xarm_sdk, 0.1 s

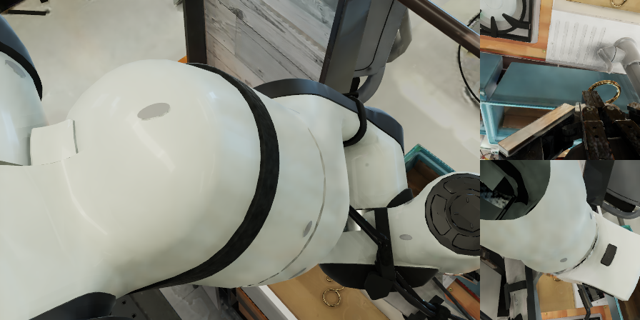R 681 -224 317, 35 2 -94, -22 97 -6, 4. Camera 306 -251 1033, 30 38 -87, 79 -61 0
arm.set_servo_cartesian([680.5, -224.0, 317.2, -176.2, 20.4, -166.0])
arm.set_gripper_position(36)

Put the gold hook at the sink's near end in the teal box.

arm.set_servo_cartesian([720.9, -223.3, 327.8, -175.2, 25.2, -165.7])
arm.set_gripper_position(0)
